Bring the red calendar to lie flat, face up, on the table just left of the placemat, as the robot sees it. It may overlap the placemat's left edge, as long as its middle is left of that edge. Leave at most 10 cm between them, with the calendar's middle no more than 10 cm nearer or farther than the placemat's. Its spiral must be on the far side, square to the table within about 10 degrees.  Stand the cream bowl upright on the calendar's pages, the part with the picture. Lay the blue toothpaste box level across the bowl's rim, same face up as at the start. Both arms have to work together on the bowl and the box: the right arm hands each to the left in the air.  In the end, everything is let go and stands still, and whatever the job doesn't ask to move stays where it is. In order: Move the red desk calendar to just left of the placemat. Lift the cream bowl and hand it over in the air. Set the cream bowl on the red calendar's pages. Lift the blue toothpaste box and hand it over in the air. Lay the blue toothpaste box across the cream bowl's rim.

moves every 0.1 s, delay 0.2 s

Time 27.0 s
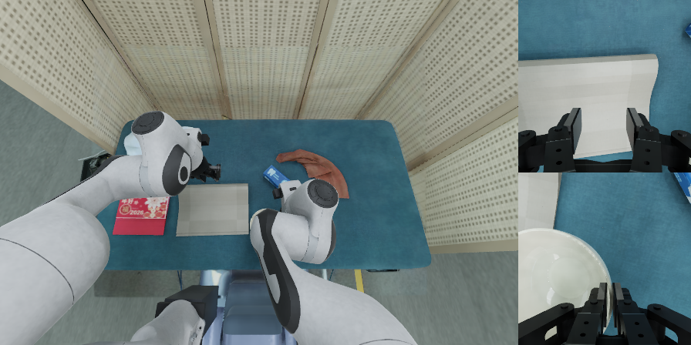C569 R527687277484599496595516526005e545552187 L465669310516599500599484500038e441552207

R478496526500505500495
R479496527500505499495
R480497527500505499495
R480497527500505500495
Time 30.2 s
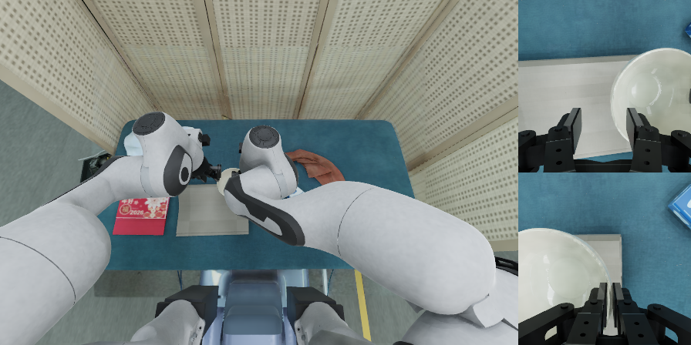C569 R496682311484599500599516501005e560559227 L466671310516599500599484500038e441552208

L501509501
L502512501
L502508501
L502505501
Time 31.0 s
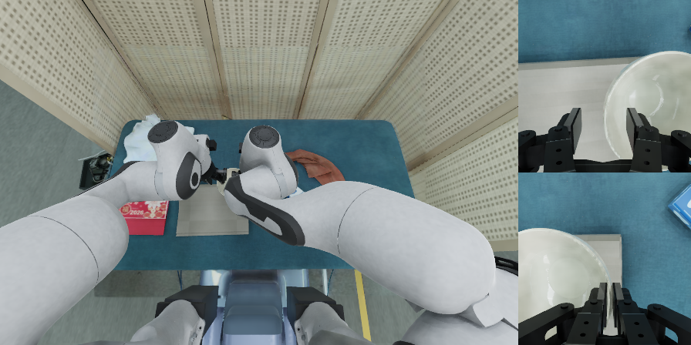C569 R496682311484599500599516501005e560559227 L468678311516599500599484500038e442553213

L502505501
L501502501500499500461
L500500501500499500461
L500500500500500500466
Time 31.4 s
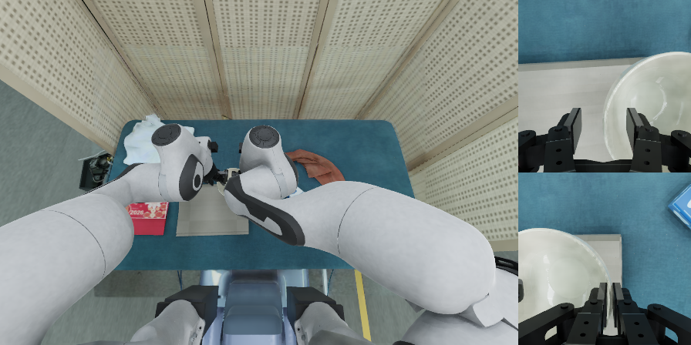C569 R496682311484599500599516501005e560559227 L469681311516599500599484500036e442554215

L500500500500500500475
L500500500500500500484
L500500500500500501493
L500500501500500500495
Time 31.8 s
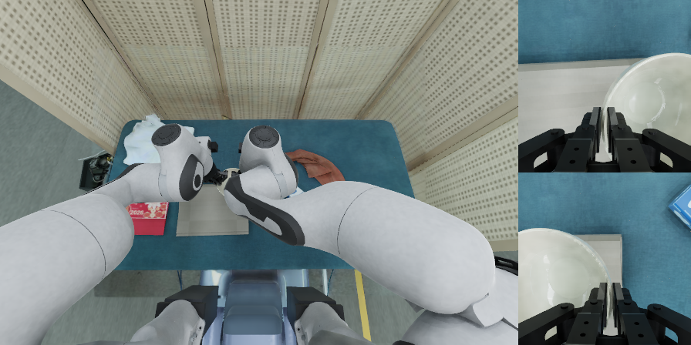C569 R495682311484599500599516501005e560559227 L469681311516599500599484500006e442554215

L500500501500500500495
L500500501500500500495
hold
hold
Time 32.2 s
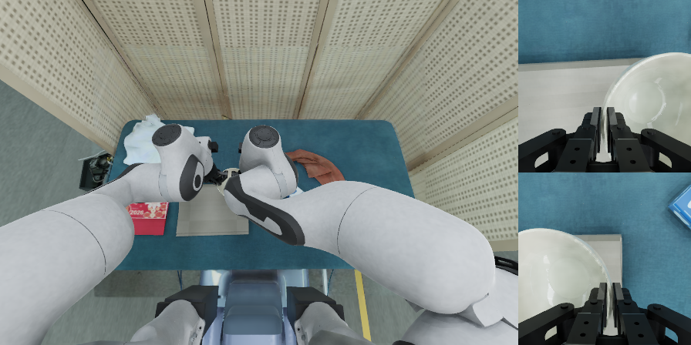C569 R496682311484599500599516501005e560559227 L469681311516599500599484500005e442554215

R500500500500501500531
R500500500500501500531
R500500500500500500529
R499500500500500500520
R502485500500500500511
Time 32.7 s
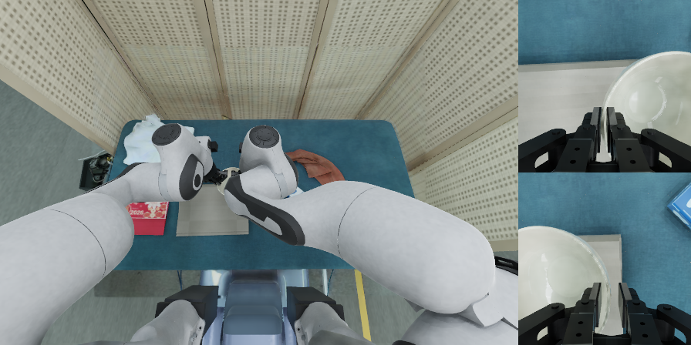C569 R496682311484599500599516500021e560558226 L469681311516599500599484501005e442554215

R504471500
R508469499499504500500
R509479497499508501500
R513497497498512501500 L486501498
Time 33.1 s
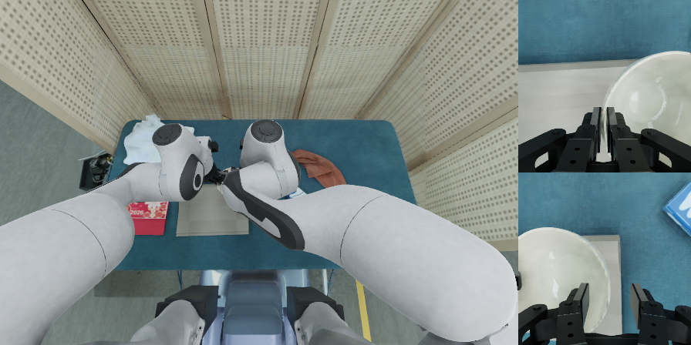C569 R497675312484599500599516499036e559556222 L469681311516599500599484500005e442554215

R517504497498516501500 L473503497
R516507497498518501506 L464503496
R516505498499518501506 L468501496
R516505498499518500507 L472501496
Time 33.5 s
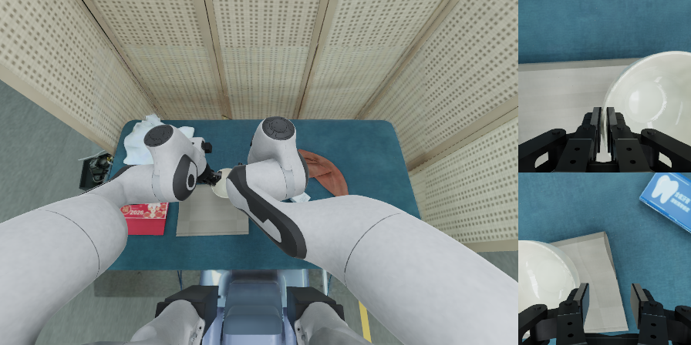C569 R503673310483599500596517478037e557554216 L461682310516599499599484500005e441554215

R515505498499518500500 L470502496
R515506498498518500505 L468503496
R516505498498518501500 L469502497
R516505498498518501505 L471501496
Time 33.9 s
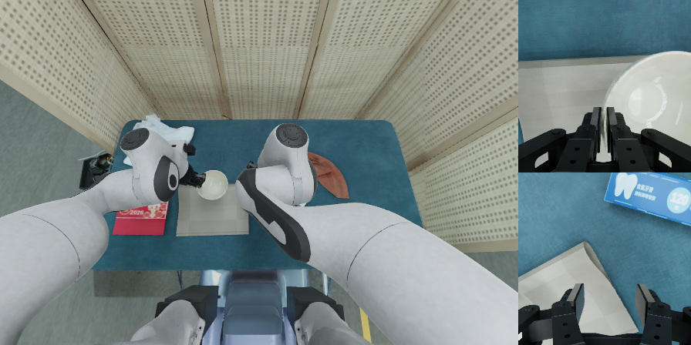C569 R510675310483598502586516452044e556554213 L448683309516599500599484500005e438553213

R516505498499518500500 L470501496
R516505498499518500500 L469502496
R516505498499518500500 L469502496
R516506498498518501506 L470503497
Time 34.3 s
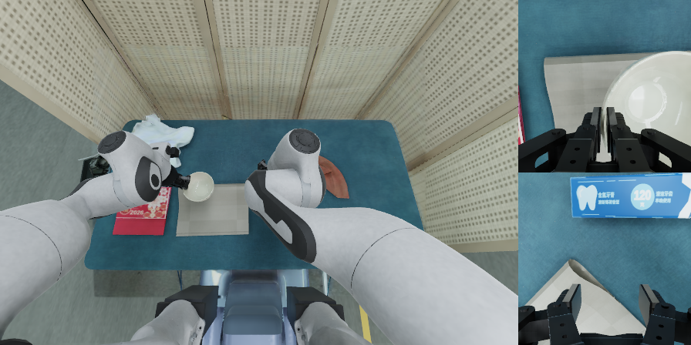C569 R516678309483598504570515430049e556553212 L435684307516599500599484500005e436553213

R515505498498518501506 L470503497
R516505498498518501507 L469503498
R517505498499518500500 L469502498
R516506498499518500500 L469503498
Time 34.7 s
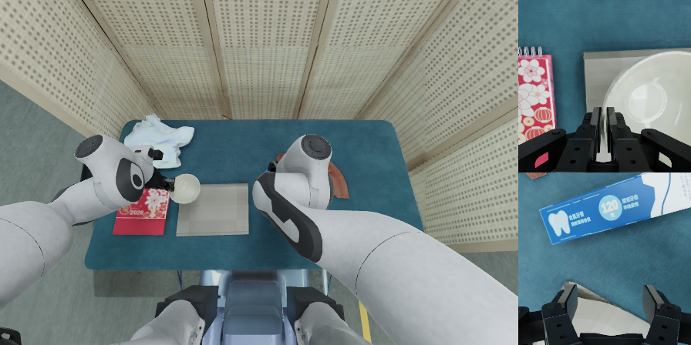C569 R522680308483598505550514415056e556553211 L424685306516599500599484500005e434553213

R515505498498518500500 L469503497
R516505498498518500505 L468503497
R516505498498518500505 L469502497
R516506497499517500506 L469502498
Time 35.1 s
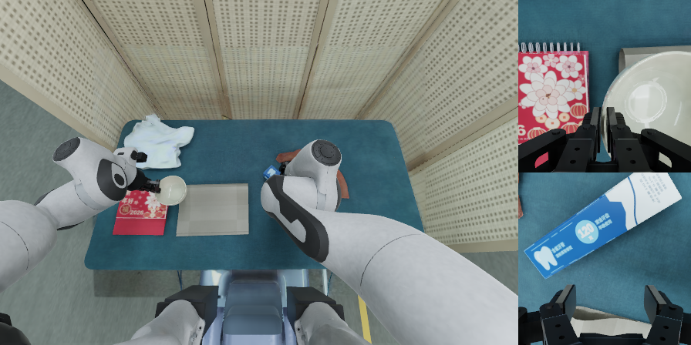C569 R530682307484598507521511403059e557553210 L408687304516599500599484500005e430554215

R516505498499517501500 L469503498
R516505498498518501500 L469503498
R516505498498518500500 L469503497
R516505499498518500505 L469502498
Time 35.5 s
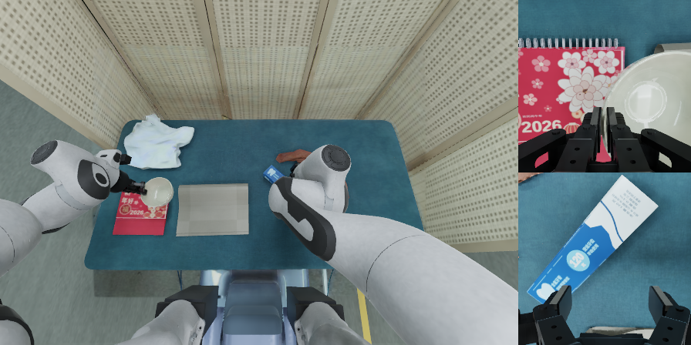C569 R537685306485598509494508400065e558553210 L395688303516599500599484500005e427555218

R516506498498518500505 L469502498
R517506498498518500507 L469503498
R516506499499518500500 L470504498
R515507499499517501505 L475509498
